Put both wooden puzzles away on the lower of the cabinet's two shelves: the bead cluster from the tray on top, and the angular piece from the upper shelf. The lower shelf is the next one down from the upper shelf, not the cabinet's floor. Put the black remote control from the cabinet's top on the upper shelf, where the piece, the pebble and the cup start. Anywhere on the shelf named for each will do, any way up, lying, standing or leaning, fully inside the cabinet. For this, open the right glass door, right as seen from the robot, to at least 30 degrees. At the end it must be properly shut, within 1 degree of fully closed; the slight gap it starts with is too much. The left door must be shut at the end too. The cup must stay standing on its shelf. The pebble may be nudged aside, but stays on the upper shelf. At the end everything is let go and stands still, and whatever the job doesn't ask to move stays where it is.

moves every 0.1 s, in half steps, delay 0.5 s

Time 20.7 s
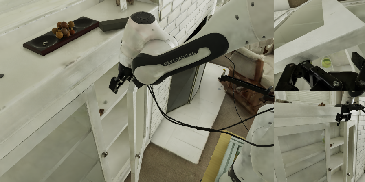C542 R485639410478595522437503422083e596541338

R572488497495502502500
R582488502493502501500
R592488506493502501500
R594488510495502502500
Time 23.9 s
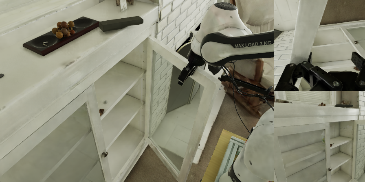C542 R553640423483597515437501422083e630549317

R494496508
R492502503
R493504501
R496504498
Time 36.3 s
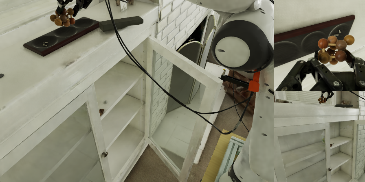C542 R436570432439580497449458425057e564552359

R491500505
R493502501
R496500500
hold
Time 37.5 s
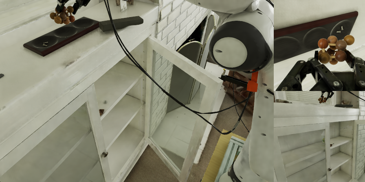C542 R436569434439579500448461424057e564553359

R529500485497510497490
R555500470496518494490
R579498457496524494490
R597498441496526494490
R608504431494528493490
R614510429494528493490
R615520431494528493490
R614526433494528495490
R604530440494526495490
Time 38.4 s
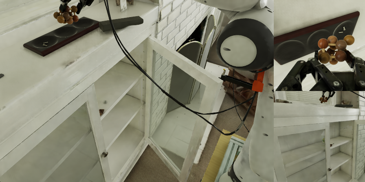C542 R440568433442581505440462430057e568550356

R602534441494526495490
R603538443494528495490
R604546446496528494490
R605552447496528494490
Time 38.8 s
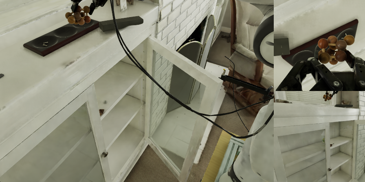C542 R453567427447584512429463440057e580544348

R605562453496528494490
R602568459495526496490
R594580468495524496490
R587588474495522496490
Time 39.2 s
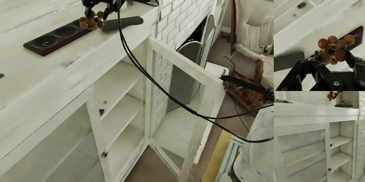C542 R466569421452586518420465452057e592541340

R573598480497520497490
R563604487497516497490
R551608495499514497490
R544608500499510497490
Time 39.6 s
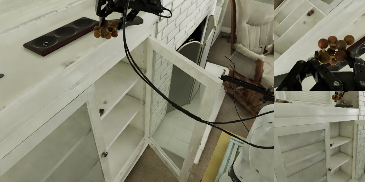C542 R478576415458588522412468465057e602541333

R535608505498508499490
R530608507
R527602508500504500490
R524604511
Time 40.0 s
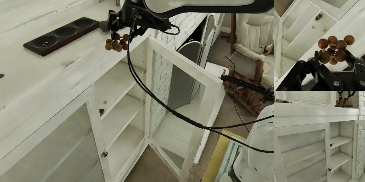C542 R486588414463590525408470474057e608541329

R520606514500504500490
R519606515
R519608517501504498490
R519610517
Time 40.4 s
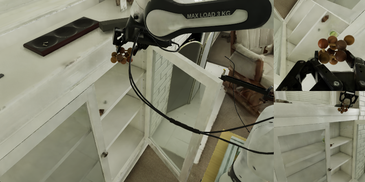C542 R490602416465590526407471478057e608541328

R519608517
R519608517
R520608520500502500490
R521606521503502499490
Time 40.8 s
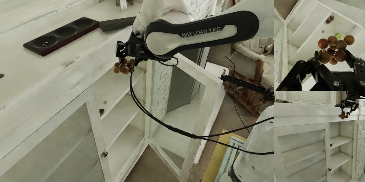C542 R491616419466590527407471480057e606541329

R521606521
R521608521503502499490
R520606520
R520606520501502498490
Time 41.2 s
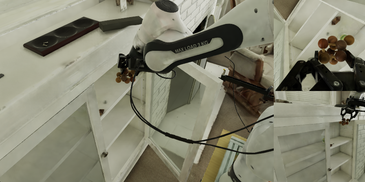C542 R492630421467590528406471481057e601541333

R519606522
R519606522501502498490
R518606524503502499490
R518606524503502499490
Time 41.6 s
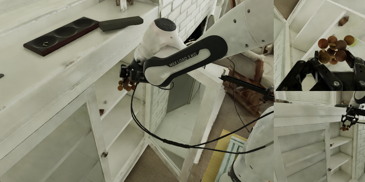C542 R493645425467590530406472482057e595541338

R518606524502504496490
R517606525
R514604528
R508600530501504498490
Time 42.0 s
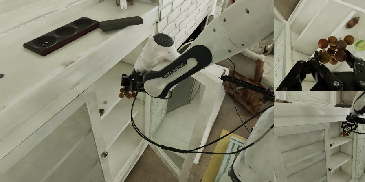C542 R494659428468590530405472483057e587542345

R504600535
R501602536502504496490
R501600536502504496490
R500602539502506496490
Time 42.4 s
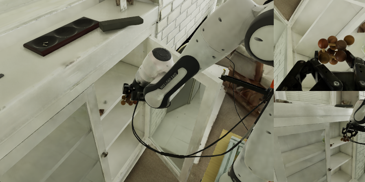C542 R495674431469590531405473484057e577546354

R498600539502506496490
R496600538502504496490
R493600539503504497490
R493600541503506497490
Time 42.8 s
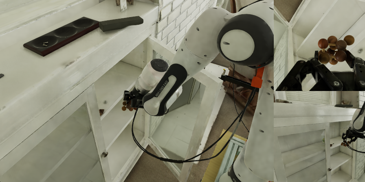C542 R495688434470590531405474485057e568552362

R496598542503506497490
R495598544503506497490
R493596545503506497490
R492594547503506497490
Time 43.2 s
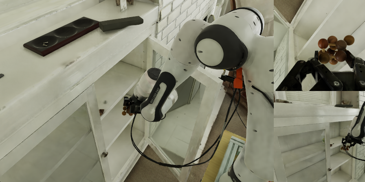C542 R494702439472591531404475487057e559561370

R490594550503508497490
R491594553505508498490
R490594555505508498490
R488592556507508499490
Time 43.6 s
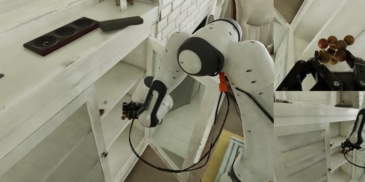C542 R492716443474591532404476488057e551572377

R485592557508506501490
R485578552508506501490
R481576555509506504490
R478574563511508505490
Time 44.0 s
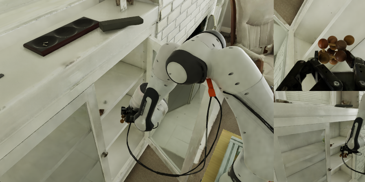C542 R490729447475592532403477491057e545584382

R470568570513510510490
R463566577516510514490
R473548560515508511490
R469538558516508514490
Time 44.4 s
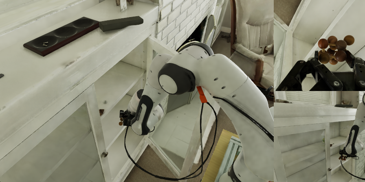C542 R487742453476591534403477493057e541597386

R468528556515506516490
R466522555517506516490
R477516545513506510490
R483520536512504508490
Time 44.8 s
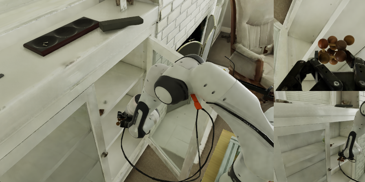C542 R482751460473588538404472496057e539610388

R486520531508504506490
R488520527509502504490
R490518526507502503490
R494516524507502503490
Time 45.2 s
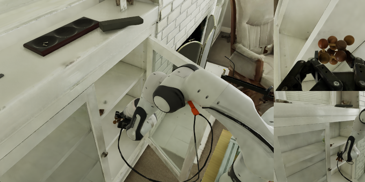C542 R476756466467584543406465497057e538621389

R495516522507502503490
R496514523507502503490
R496514523508502501490
R500508520506502501490
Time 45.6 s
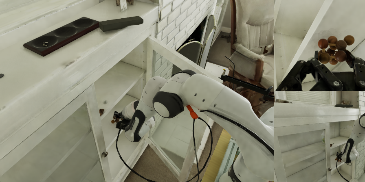C542 R473759468465582546408462497057e538627389

R503504517506502501490
R504500515
R507498514
R508498512
